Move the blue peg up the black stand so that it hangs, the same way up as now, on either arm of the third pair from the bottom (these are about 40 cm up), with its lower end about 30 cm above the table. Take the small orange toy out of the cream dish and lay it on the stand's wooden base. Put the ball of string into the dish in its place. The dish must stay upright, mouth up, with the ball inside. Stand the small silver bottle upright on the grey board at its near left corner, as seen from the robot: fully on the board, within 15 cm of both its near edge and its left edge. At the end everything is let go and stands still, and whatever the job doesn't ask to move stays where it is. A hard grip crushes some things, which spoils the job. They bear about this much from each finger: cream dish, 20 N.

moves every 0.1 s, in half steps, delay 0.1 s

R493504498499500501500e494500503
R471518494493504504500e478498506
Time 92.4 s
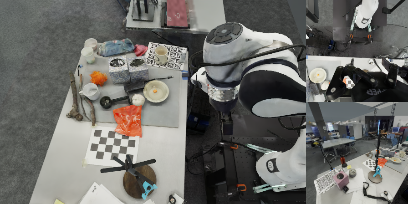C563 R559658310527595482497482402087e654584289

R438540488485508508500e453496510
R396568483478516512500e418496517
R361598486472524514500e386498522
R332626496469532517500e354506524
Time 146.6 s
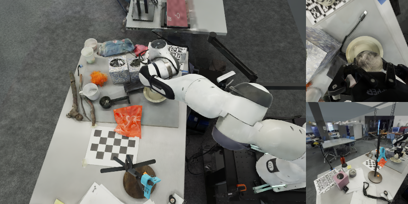C563 R508753404501600500577500436074e569644311

hold
hold
hold
hold
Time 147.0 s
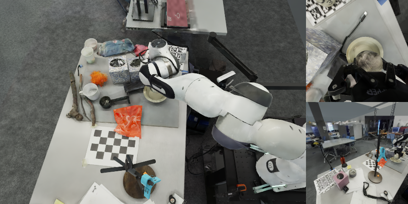C563 R508753405501600500576499435074e569644311

hold
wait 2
R500524497
R500548497
R499564499
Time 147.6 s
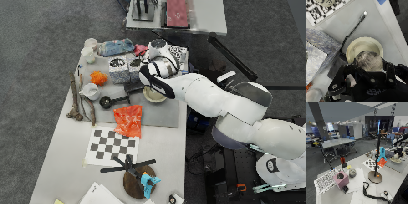C563 R509753405501600500576499435074e569645311

R497574503
R492562510
R488550514504502507490
R485534513502502509490
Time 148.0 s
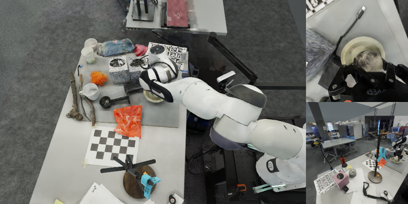C563 R510763403504600498576496436074e568650312

R484522512504502510490
R484514512502502509490
R484512512502502509490
R484510509502502509490
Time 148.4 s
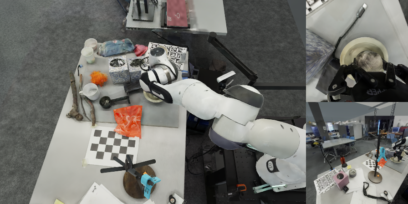C563 R510766404504600498576496435074e568652313

R485510508504502507490
R485508508504502507490
R487506509504502507490
R487506509504500507514
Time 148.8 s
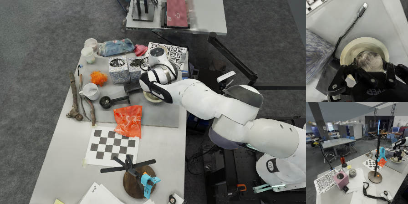C563 R510766404504600498576496435074e568652314

R487506509504500507513
R490506507503500506513
R496504504501500504508
hold
